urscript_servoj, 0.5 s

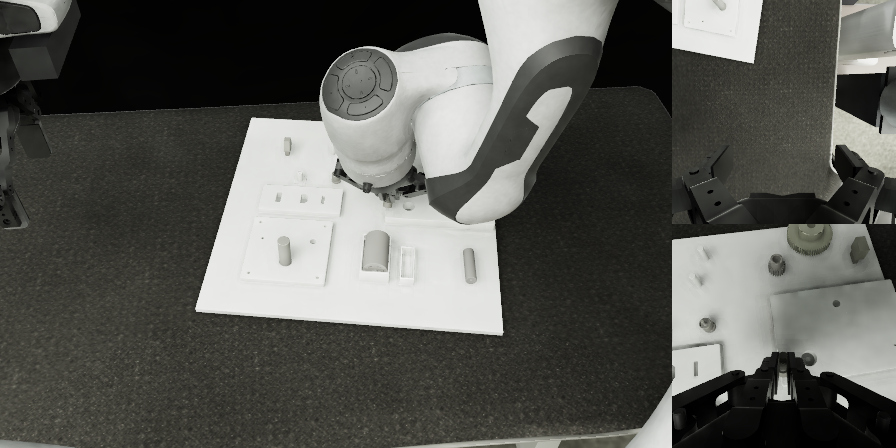R joints 18 19 -3 -135 -83 164 70, 520 -100 59, 45 -18 -87, -34 -94 1, 7. L joints 1 -40 1 -154 0 111 46, 323 255 296, -4 -1 -100, -100 -1 4, 85. Camera -124 14 706, 67 -4 -74, -8 -100 -1
servoj([0.3172, 0.3288, -0.0559, -2.3621, -1.4522, 2.8621, 1.2176]) # right
rq_move(233) # right
servoj([0.0122, -0.6959, 0.0128, -2.6827, -0.0067, 1.9447, 0.8014]) # left
rq_move(0) # left

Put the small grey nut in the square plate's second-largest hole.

servoj([0.1774, 0.2841, 0.0877, -2.3621, -0.7333, 2.7709, 0.6738]) # right
rq_move(255) # right
